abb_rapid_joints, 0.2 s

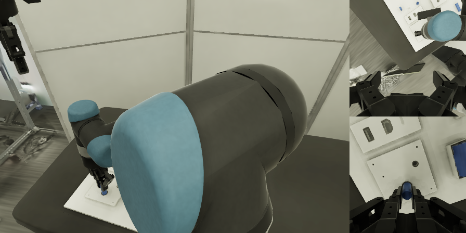R joints -133 -59 95 -125 -89 77, 322 308 60, -2 0 -100, -49 -87 1, 15. L joints -171 -106 86 -70 -90 50, 327 440 464, -1 0 -100, -65 -76 0, 85. Camera -123 -12 700, 79 14 -60, 18 -98 0
T_ROB_R: MoveAbsJ [-132.7,-59.4,95.5,-125.1,-89.0,77.2], vmax, fine, tool0;
T_ROB_R: g_MoveTo 15.2;
T_ROB_L: MoveAbsJ [-170.9,-105.7,86.3,-70.2,-89.8,50.0], vmax, fine, tool0;
T_ROB_L: g_MoveTo 84.9;

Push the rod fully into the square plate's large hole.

T_ROB_R: MoveAbsJ [-132.7,-59.5,95.7,-125.4,-89.0,77.2], vmax, fine, tool0;
T_ROB_R: g_MoveTo 0.3;
